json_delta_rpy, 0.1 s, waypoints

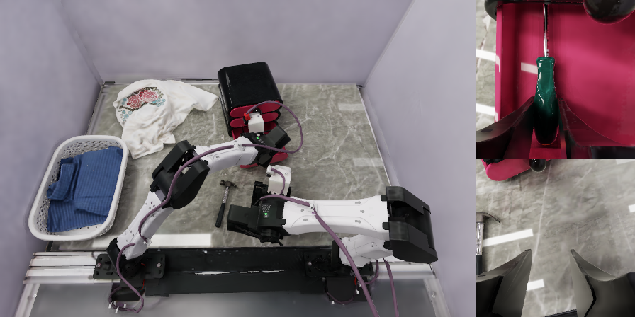R 167 -101 123, 81 -18 -56, -21 -98 2, 47. L 391 -56 37, 73 19 -65, 24 -97 -1, 27. Camera -123 9 860, 50 -2 -86, -2 -100 2

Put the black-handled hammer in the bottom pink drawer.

{"right": {"position": {"x": 0.2, "y": 0.8, "z": 0.7}, "rotation": {"roll": 0.2, "pitch": -0.2, "yaw": -0.4}, "grip": 0.57}, "left": {"position": {"x": -3.4, "y": 0.7, "z": 6.0}, "rotation": {"roll": 0.1, "pitch": 0.2, "yaw": -0.1}, "grip": 0.46}}
